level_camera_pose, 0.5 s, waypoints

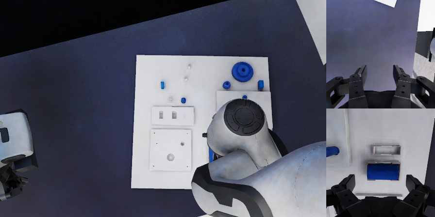R 136 929 165, -1 100 1, 0 1 -100, 85. L -273 686 85, 2 100 -3, 30 -3 -95, 44. Camera 990, 0 96 28, 100 0 0
R534732291499600501500501400085 L432671271502600497530497405044

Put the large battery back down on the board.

R535736290499600501498501400085
